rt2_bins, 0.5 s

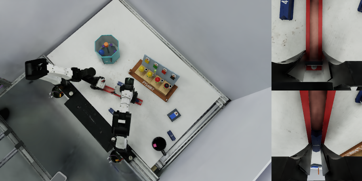R 291 -123 26, 2 -2 -100, 91 41 1, 19. L 193 100 20, 31 -70 -64, -91 -40 0, 40. Camera 116 -321 1487, 15 16 -98, 72 -70 0

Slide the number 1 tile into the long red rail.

0 125 136 127 126 126 128 255 128 128 128 128 128 128 255
